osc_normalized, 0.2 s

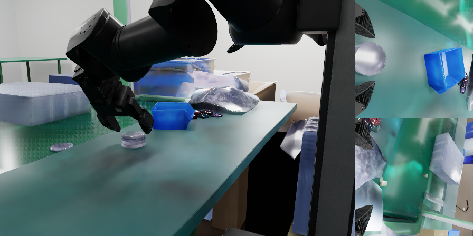R 268 -455 227, 76 29 -58, 36 -93 1, 92. L 287 196 37, 12 -69 -71, -99 -17 0, 76. Camera -196 867 257, 45 -86 -22, -88 -47 0

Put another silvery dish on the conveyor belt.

[0.000, 0.000, 0.000, 0.000, 0.000, 0.000, -1.00, 0.000, 0.002, -0.013, -0.008, -0.003, 0.004, 0.23]
